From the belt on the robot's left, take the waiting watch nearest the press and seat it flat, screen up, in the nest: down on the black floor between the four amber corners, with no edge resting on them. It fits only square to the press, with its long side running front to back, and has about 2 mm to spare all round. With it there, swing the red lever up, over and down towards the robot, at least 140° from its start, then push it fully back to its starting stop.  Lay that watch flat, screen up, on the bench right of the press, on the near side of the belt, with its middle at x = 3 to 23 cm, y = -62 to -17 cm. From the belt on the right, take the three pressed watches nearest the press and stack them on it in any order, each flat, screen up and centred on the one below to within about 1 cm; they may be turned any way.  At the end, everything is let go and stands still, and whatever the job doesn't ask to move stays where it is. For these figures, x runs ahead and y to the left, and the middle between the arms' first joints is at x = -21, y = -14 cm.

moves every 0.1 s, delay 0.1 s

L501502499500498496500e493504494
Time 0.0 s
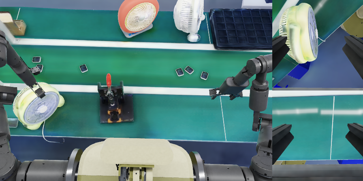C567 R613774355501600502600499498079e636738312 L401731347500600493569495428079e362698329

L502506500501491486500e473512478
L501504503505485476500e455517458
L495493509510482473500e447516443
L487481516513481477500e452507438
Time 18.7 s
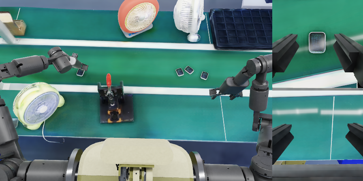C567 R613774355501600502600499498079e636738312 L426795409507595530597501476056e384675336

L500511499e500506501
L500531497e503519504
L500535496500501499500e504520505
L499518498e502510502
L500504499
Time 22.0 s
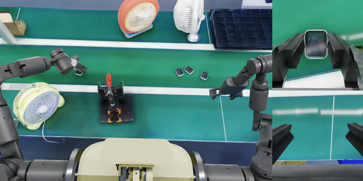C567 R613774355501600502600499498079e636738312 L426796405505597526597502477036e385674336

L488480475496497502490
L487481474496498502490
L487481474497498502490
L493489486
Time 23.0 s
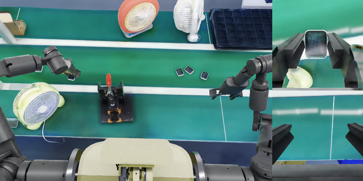C567 R613774355501600502600499498079e636738312 L420786393500598520598504480036e380665332

L524511462492501502490e509511506
L532514445489501504490e513517509
L534513435489502506490e516522511
L533508429490503508490e517527511
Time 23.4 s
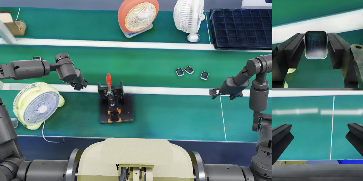C567 R613774355501600502600499498079e636738312 L431791374495600507598506480036e384670334

L531502429491503509490e519531511
L527495434494503508490e519533509
L523490442498503506490e518533507
L519486453501502505490e518533505
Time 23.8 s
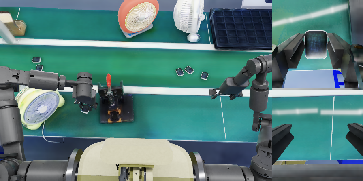C567 R613774355501600502600499498079e636738312 L443790344483598497596516477036e392683338

L516484463504501503490e517533503
L514484473505500501490e515530501
L511485482505499499490e512525500
L508488488504499499490e509519499
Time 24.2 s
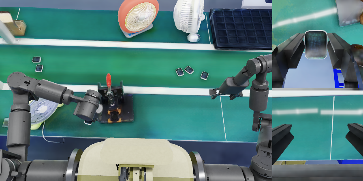C567 R613774355501600502600499498079e636738312 L449783330479598503595521478036e398696339

L505493494e506511499
L502498498e502504500
hold
hold
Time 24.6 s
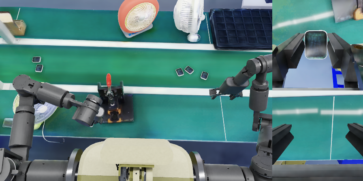C567 R613774355501600502600499498079e636738312 L450781327480598506595521479036e401701339

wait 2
L506503502502498498490e501504500
L520510509506494495490e509513499
L537516515510491492490e519523497
L549518515512489490490e526528495
L553517513511488488490e527529493
